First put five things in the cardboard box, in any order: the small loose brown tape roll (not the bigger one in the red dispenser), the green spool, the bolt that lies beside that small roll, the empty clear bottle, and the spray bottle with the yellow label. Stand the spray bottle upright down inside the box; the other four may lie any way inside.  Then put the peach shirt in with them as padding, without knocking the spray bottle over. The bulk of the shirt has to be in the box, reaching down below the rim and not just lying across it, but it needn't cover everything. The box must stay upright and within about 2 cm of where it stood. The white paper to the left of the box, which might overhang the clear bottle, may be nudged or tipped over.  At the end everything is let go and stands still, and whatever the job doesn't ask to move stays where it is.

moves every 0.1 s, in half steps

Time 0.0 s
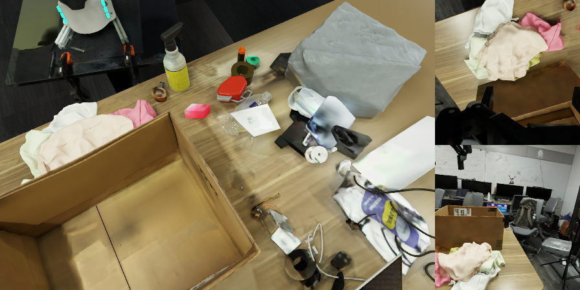C562 R392574383512597477597493522084e374526518

R528512511500508500500
R553522524500516500500
R597538543499530502500
R629550556497540501500
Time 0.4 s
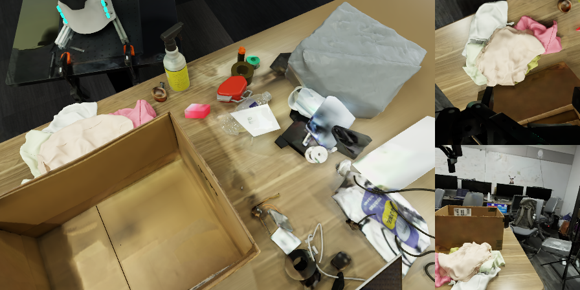C562 R398577386510597478599493516084e375526519

R647558566495546503500
R650562569495550503500
R647564570493552502500
R646562568494552500500
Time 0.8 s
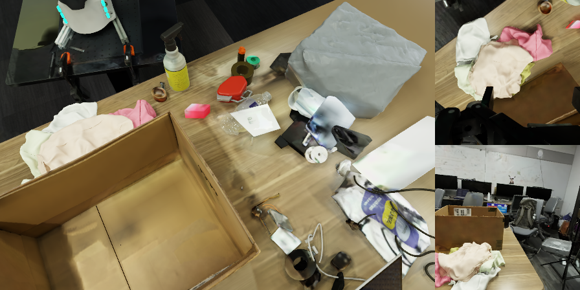C562 R422586396502597477600497493084e380531524

R647564566496548501500
R645566563496546501500
R647574560498546499500
R650578556498546499500
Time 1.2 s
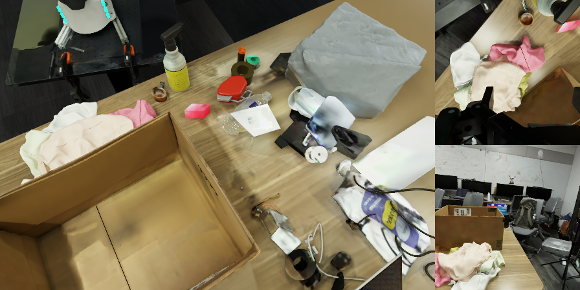C562 R446598408493597475594498467084e386532526

R649588552501550498500
R647598545503556499500
R621610528504562499500
R600618517506566500500
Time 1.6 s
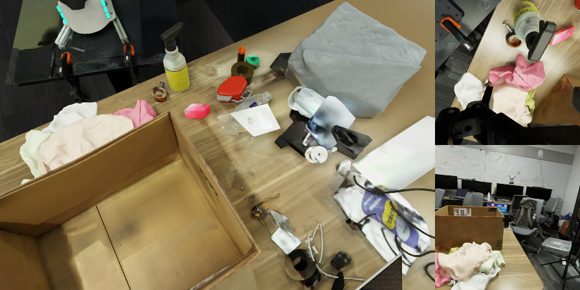C562 R463612416486596475584498446084e394530523

R567604501507558498500
R542588493508550496500
R528552491506532496500
R523524493504520495500
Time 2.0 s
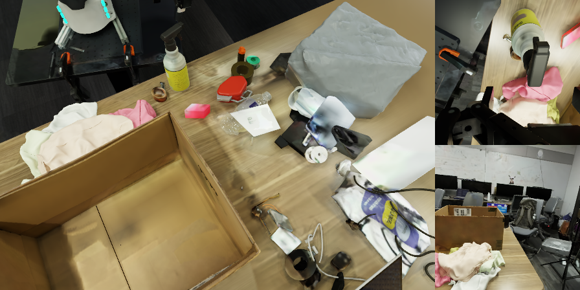C562 R468627416478596481567501426084e408528516

R524506497504510495500
R523500501502506494500
R521500501501504496500
R517500499
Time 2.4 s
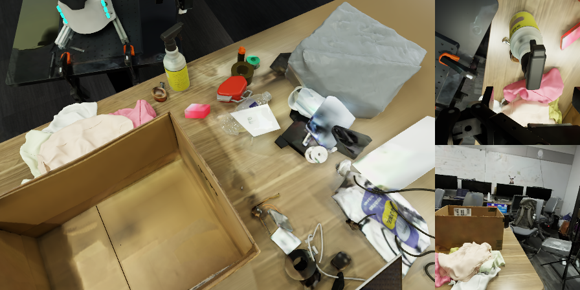C562 R470627416479596482565500424084e409527515

R513502498
R509502499
R504502499
R501500498
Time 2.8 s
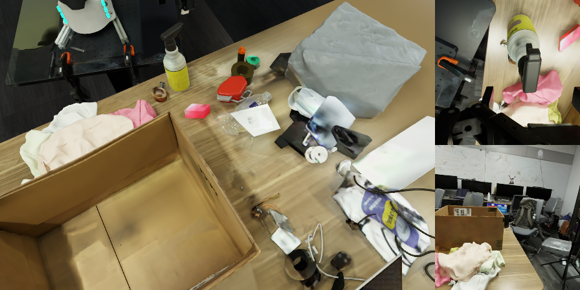C562 R471628416480596483564500423084e410527515

hold
hold
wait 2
R497526495500498500500
R498552487500496500500
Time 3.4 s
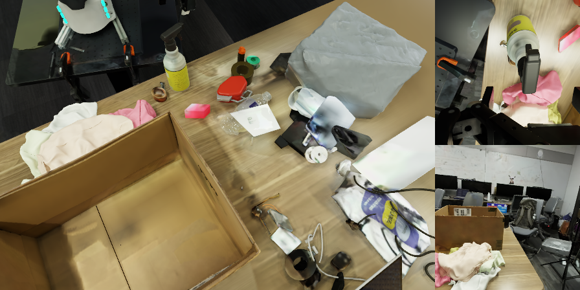C562 R472629416480596483564500424084e411527514

R495570484
R487578481500496500500
R482576484
R480572485
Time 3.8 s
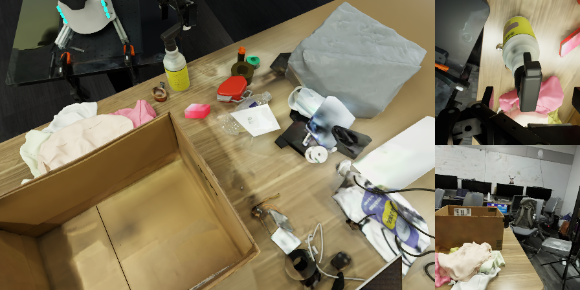C562 R471639413480596482565499424084e415526510

R481568487
R481566487
R484546490
R487528494
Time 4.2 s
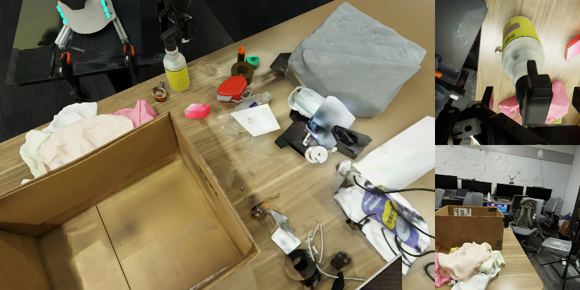C562 R470648412480596482564499424084e419526506

R491512497
R492506499
R492506499
R492506499
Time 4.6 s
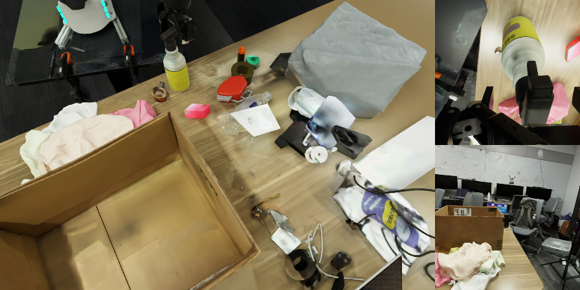C562 R470648412480596483565500424084e420526506

R492504499
R494504500
R496502501
hold
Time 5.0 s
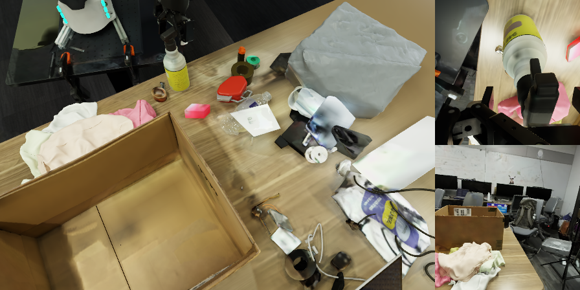C562 R469649411480597483566500425084e420526506

hold
hold
hold
R501498503500500500460
R501500503500500500460
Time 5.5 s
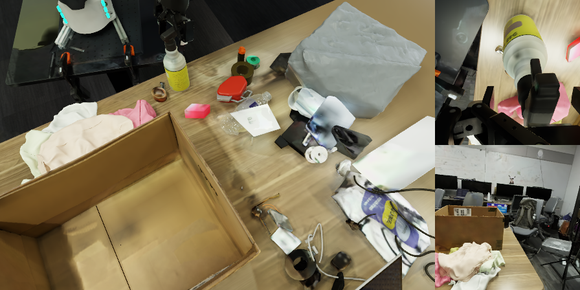C562 R469649412480597483566500425078e420526506

R499500502500500500460
R499500502500500500460
R500498500500500500460
R498498499500500500460
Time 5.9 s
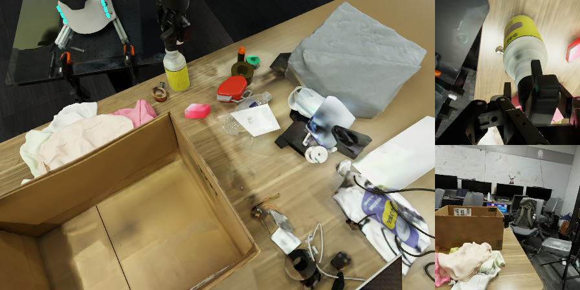C562 R469649412480597483566500425043e420526506

R498498499500500500460
R498498499500500500462
R498498499500500500470
R498498499500500500470
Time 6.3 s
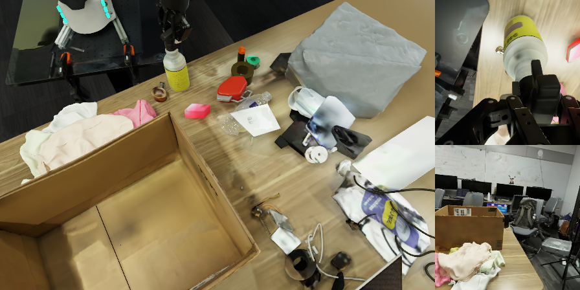C562 R468649412480597483566500425030e419526506

R498498499500500500470
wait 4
R501468498
R501436498
R496390482500488500490
R487356464499476502490
